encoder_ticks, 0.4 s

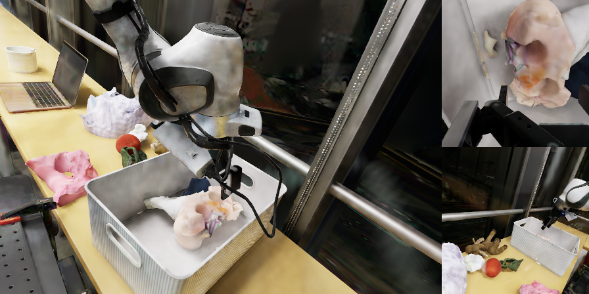R joints -8 24 3 -119 4 157 -15, 648 -61 163, 24 3 -97, -9 100 1, 80. Camera 299 -412 538, 61 63 -48, 78 -59 22
1951,2323,2078,698,2096,3830,1875,80

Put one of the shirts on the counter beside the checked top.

1954,2333,2074,703,2091,3848,1881,80
